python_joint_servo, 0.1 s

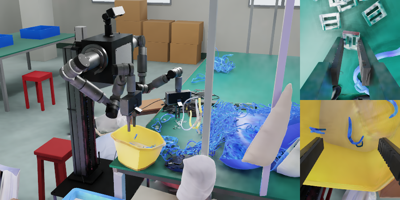R joints 126 -124 -78 -125 -65 141 -45, 241 -265 162, 0 0 -100, -6 -100 0, 55. L joints -97 -109 114 -110 17 124 36, 343 269 22, 0 1 -100, -81 -59 0, 14. Camera 847 -1682 869, -32 88 -34, 94 34 0
right.servo_j([2.195, -2.158, -1.361, -2.189, -1.126, 2.467, -0.785])
right.gripper.move(0.055)
left.servo_j([-1.695, -1.901, 1.993, -1.920, 0.301, 2.159, 0.628])
left.gripper.move(0.014)

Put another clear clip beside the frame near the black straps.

left.servo_j([-1.700, -1.905, 2.012, -1.956, 0.318, 2.190, 0.627])
left.gripper.move(0.000)
